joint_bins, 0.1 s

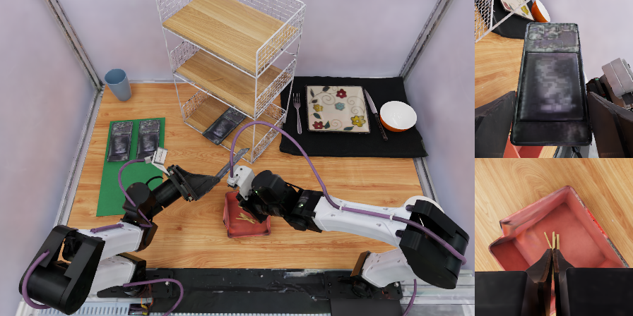R joints 59 80 43 -4 -1 1, 191 6 100, 38 64 -66, 85 -52 -1, 2. L joints -20 69 6 68 31 -58, 242 97 180, 63 -77 6, -47 -31 83, 75. Camera -162 5 971, 51 2 -86, 1 -100 -2

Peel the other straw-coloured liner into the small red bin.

128 128 128 128 128 128 0 128 128 128 128 128 128 101
